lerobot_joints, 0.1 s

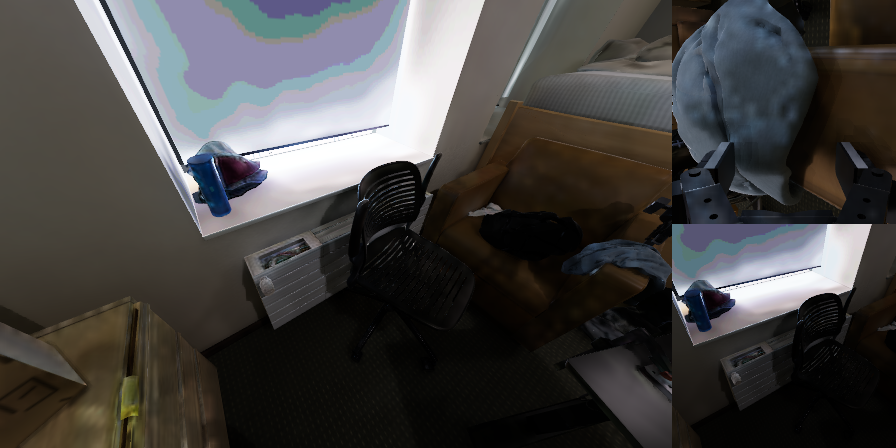R joints -238 -29 63 -74 -83 -84, 440 -405 -62, -30 71 -64, 25 -59 -77, 60. Camera 119 874 488, 74 -15 -65, -18 -98 2
{"j1.pos": -238.4, "j2.pos": -28.7, "j3.pos": 62.7, "j4.pos": -74.2, "j5.pos": -83.3, "j6.pos": -84.4, "grip.pos": 70}

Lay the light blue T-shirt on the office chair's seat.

{"j1.pos": -238.4, "j2.pos": -28.4, "j3.pos": 62.6, "j4.pos": -74.5, "j5.pos": -83.3, "j6.pos": -84.3, "grip.pos": 70}
